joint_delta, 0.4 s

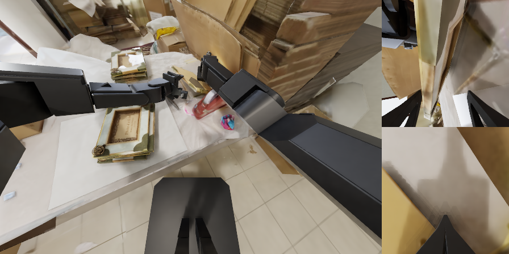R joints -59 -3 46 -37 -38 -34 59, 792 -74 20, 48 -6 -88, -11 -99 1, 0. L joints 71 -35 -103 88 -6 8 -18, 678 67 88, 76 -57 -31, -28 14 -95, 61. Torso joints 94. Base. Camera 217 24 438, 50 -1 -86, 0 -100 2

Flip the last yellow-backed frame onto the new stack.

R501496502499500502502500 L512504472498466479529460 B500500499
